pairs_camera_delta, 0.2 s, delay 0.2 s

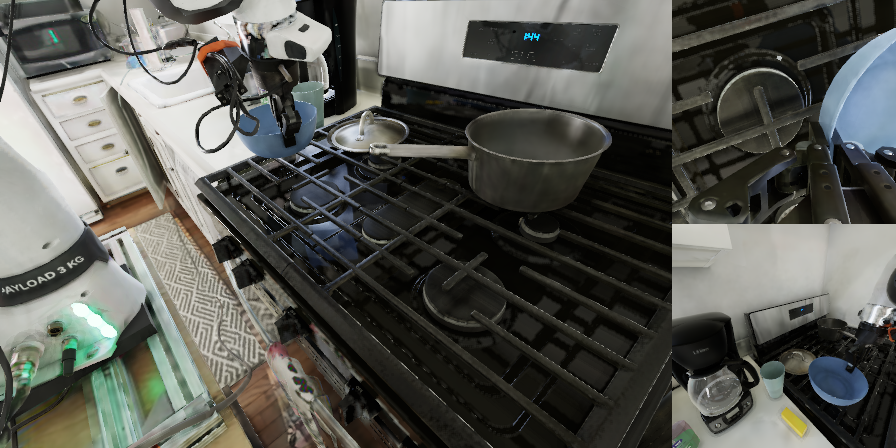R -89 -159 630, 4 61 79, -40 -71 58, 6. Camera 371, -12 -78 -62

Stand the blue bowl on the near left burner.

position x=+35 y=+33 z=-45 rotation rx=-1.0 ry=-1.1 rz=+0.0 grip=-6
